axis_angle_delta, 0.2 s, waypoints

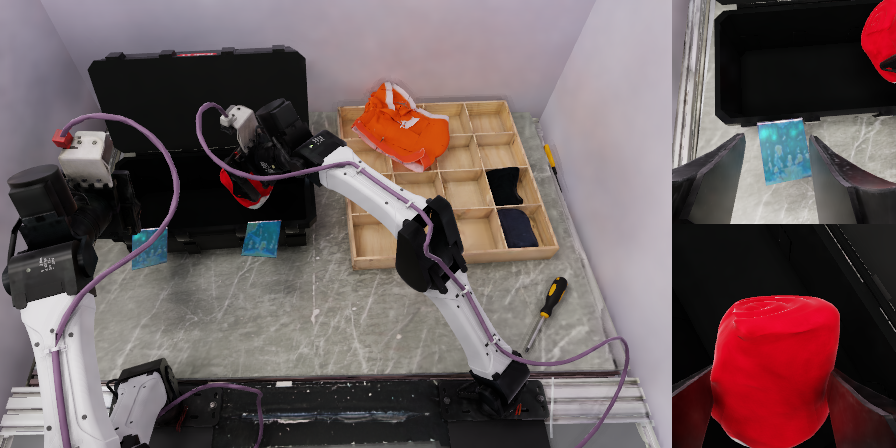R 424 169 149, 32 74 -59, 90 -42 -5, 79. L 261 344 294, 87 0 -49, -1 -100 -1, 49. Camera -180 16 949, 52 -3 -85, -2 -100 2

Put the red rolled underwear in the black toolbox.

right position: 1.0 4.3 -2.4; rotation: 0.67 -0.72 0.19 6.1; gripper: 7.1
left position: 0.0 0.0 0.0; rotation: 0.99 0.02 0.12 0.1; gripper: 5.0
